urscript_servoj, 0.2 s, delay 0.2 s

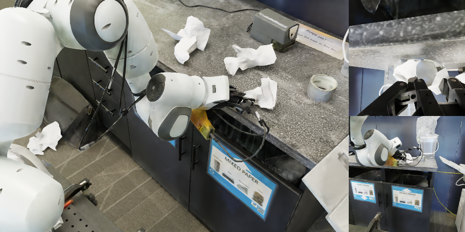R joints 24 42 -20 -127 24 225 7, 702 -52 39, 84 -28 -47, 31 95 -1, 24. Camera -28 -452 752, 51 50 -70, 70 -72 0
servoj([0.4151, 0.7294, -0.3565, -2.2136, 0.4155, 3.9289, 0.1213])
rq_move(186)

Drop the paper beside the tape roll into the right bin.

servoj([0.4197, 0.4583, -0.3552, -2.5439, 0.2950, 3.9489, 0.1004])
rq_move(255)
